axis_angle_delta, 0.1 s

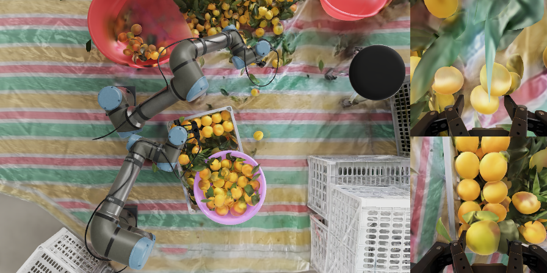R 336 156 334, 0 0 -100, 25 -97 1, 64. L 736 579 28, -1 0 -100, 81 -59 -1, 74. Camera 452 194 1990, 0 -3 -100, 100 0 0

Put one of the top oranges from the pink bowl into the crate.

right position: 0.0 -0.1 -0.1; gripper: 7.9
left position: 0.1 0.0 -0.8; rotation: 0.48 0.35 -0.81 0.1; gripper: 3.4
